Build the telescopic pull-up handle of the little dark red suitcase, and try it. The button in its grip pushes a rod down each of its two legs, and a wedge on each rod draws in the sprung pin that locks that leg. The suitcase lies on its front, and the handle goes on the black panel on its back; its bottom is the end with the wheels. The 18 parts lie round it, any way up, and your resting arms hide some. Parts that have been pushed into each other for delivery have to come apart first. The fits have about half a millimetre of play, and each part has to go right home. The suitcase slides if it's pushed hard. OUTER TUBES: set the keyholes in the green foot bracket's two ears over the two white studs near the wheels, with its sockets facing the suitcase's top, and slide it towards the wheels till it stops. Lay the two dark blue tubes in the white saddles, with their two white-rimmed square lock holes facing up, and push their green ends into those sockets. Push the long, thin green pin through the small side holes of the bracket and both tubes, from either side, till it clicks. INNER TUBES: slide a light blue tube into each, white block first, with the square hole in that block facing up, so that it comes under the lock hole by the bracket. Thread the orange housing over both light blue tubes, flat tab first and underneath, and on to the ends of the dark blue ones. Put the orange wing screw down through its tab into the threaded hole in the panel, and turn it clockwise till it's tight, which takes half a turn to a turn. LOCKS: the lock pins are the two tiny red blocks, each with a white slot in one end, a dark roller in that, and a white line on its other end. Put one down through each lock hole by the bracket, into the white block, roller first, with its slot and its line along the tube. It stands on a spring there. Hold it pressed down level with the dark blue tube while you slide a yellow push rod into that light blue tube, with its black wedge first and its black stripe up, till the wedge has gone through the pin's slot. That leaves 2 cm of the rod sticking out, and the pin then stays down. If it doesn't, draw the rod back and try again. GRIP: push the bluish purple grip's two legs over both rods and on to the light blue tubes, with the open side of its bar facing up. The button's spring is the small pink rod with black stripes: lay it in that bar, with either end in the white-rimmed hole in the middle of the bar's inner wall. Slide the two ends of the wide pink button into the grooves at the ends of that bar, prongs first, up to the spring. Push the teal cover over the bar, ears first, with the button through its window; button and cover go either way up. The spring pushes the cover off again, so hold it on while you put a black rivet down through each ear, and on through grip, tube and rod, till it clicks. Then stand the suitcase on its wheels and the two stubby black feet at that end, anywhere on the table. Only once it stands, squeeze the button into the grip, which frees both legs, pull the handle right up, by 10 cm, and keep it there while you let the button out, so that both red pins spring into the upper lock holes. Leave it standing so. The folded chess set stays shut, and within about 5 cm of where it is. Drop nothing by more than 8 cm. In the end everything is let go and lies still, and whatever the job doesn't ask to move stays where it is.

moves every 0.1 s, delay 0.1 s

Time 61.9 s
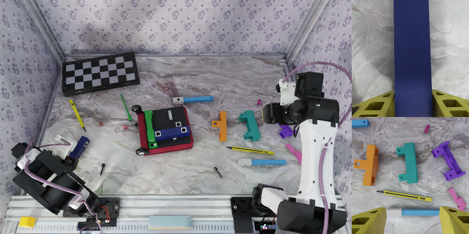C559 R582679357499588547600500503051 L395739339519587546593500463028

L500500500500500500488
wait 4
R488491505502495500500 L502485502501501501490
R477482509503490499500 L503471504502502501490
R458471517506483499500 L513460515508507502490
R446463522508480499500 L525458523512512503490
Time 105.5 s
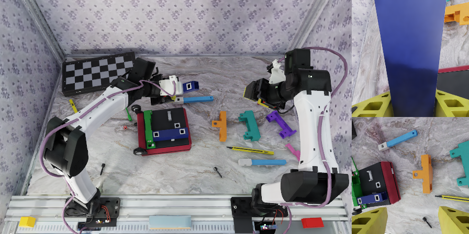C559 R565673368467586540591540489049 L498695391562569537511539409030

R551516469508491463500 L480553468465489538490
R540514479507493471500 L478545469470491535490
R533509489507494476500 L478538470475493532490
R523503499507497483500 L475528473480494526490
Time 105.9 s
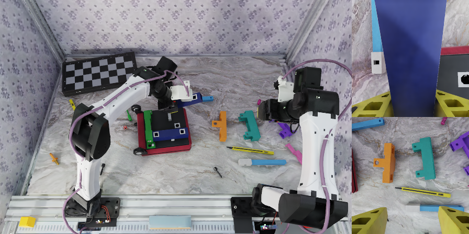C559 R577679357488590542599513500049 L498711387535592517511514402030

R517500502506499487500 L474520476485496521490
R513498503506501490500 L472512480489497515490
R511497502506502492500 L473507485492498511490
R510497501505502493500 L474507487493499509490
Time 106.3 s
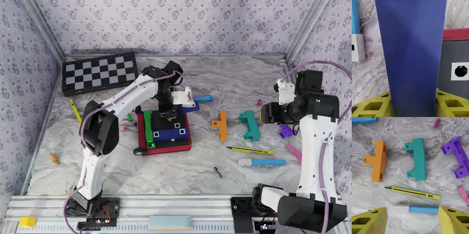C559 R580680357492590543600507505049 L495717384521597508513506401030

R509496500505503494500 L474508486494499508490
R508496500504503495500 L475507486494499508490
R506498501503502496500 L476507486493499508490
R504500501 L479506487494500508490
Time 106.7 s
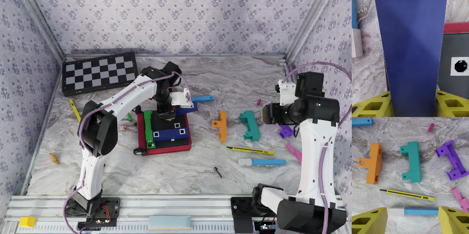C559 R581679357496588547600502504049 L493717383520598508514506401030

R502501501 L480506487494500507490
L480506487494500508490
L480506487494500508490
L482505487493500507490
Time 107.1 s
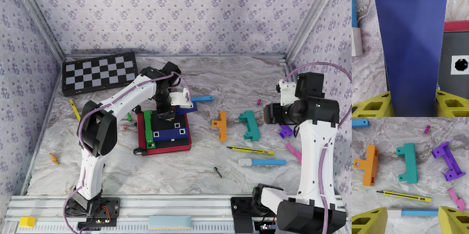C559 R582679357499588547600500503049 L493717383520598508514505401030

L483505487493500507490
L486505488494500506490
L491503490495500504490
L496502491497501503490
